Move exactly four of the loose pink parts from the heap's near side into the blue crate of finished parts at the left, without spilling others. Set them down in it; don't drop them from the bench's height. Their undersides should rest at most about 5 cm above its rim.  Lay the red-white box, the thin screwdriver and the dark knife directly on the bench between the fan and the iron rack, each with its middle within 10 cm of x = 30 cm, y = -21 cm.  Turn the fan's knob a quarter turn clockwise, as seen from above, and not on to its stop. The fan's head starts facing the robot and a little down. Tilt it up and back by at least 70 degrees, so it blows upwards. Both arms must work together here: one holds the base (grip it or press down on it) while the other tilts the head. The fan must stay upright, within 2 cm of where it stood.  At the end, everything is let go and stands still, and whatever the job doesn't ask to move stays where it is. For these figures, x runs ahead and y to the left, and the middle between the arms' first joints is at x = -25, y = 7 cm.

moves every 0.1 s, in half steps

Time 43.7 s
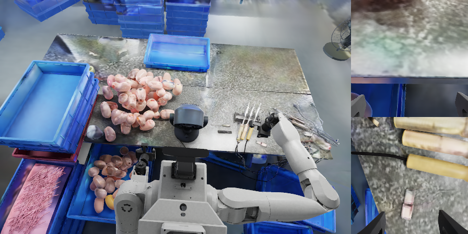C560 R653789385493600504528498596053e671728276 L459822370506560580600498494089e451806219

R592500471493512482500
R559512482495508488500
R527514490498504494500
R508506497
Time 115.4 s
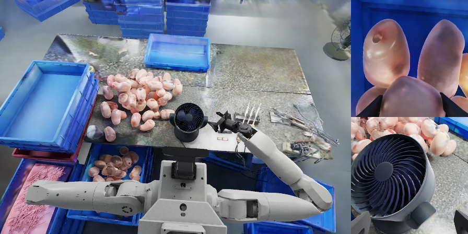C560 R563745392434543562568499573083e670737278 L418873280499598482400500504054e353733276

L500514500
L500508502
L500506504
L502506504
L500506504
L500504504
L500504504
L500504504
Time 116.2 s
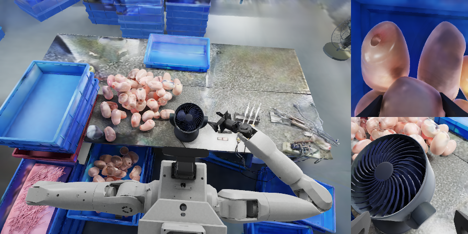C560 R563745392434543562568499573083e670737278 L418874280499598482400500504054e353734276

L502504504500500498521
L502504504502500498521
L502504506502500500519
hold
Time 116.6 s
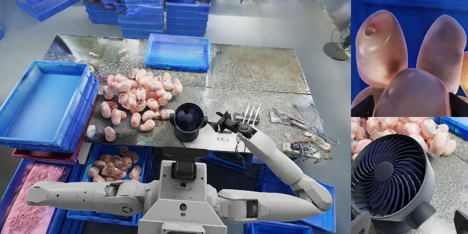C560 R563745392434543562568499573083e670737278 L417874282499599483400500504072e353735276

L502500494
L501500492
L500500494
L500476500
L500452506
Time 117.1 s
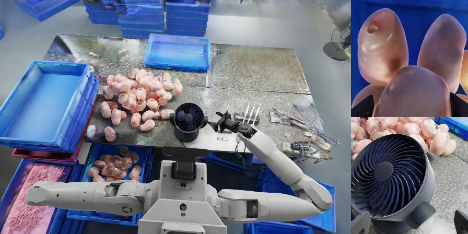C560 R563745392434543562568499573083e670737278 L418872282499599483400500504073e353733277

L501420516
L495438518
L491432521
L495452514
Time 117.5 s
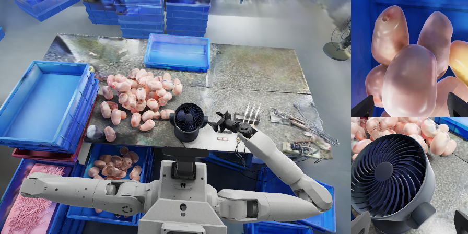C560 R563745392434543562568499573083e670737278 L418860284500598483400500504073e352721284

L498432526500502500505
L496444528500500500505
L497430538
L498442534
